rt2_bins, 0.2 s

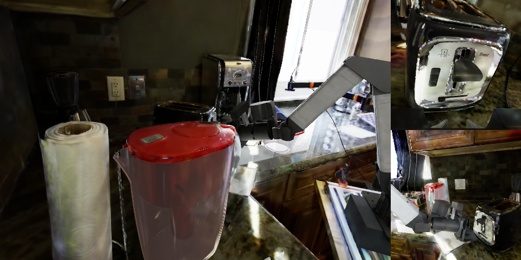R 484 -127 60, 89 -31 -33, -25 -94 21, 28. Camera 343 607 401, 31 -88 -37, -93 -35 4

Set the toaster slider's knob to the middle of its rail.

0 134 130 128 128 127 129 159
